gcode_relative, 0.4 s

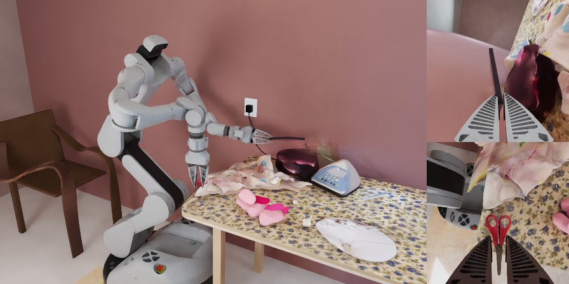R 328 -161 115, -3 10 -100, 99 17 -1, 30. L 478 413 168, 98 18 -10, -3 -33 -94, 10. Base. Camera 1073 -1539 887, -41 84 -34, 90 44 0

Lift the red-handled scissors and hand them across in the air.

T1 G91 G1 X27.3 Y36.3 Z52.4 A1.3 B-6.1 C4.1 S24.3
T2 G91 G1 X-1.7 Y-19.7 Z15.2 A-28.4 B-3.5 C0.0 S0.0
